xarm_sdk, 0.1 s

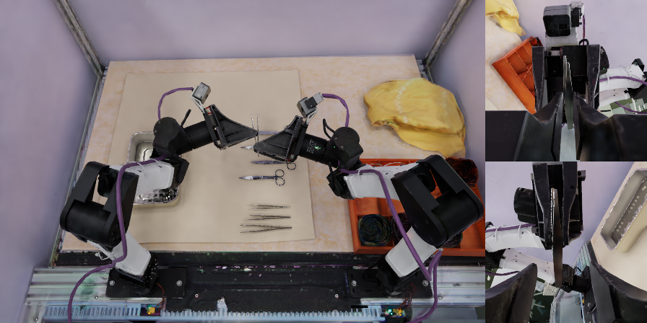R 277 12 229, 30 94 13, 40 0 -91, 57. L 307 36 248, 31 -94 14, -42 0 91, 9. Camera -162 27 960, 48 3 -88, 1 -100 -3
right.set_servo_cartesian([277.0, 12.0, 228.7, -81.9, -22.5, -20.8])
right.set_gripper_position(548)
left.set_servo_cartesian([307.1, 36.2, 248.3, 81.1, -23.5, 22.1])
left.set_gripper_position(82)

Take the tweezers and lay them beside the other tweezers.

right.set_servo_cartesian([276.2, 12.0, 230.9, -81.5, -22.8, -20.9])
right.set_gripper_position(556)
left.set_gripper_position(0)
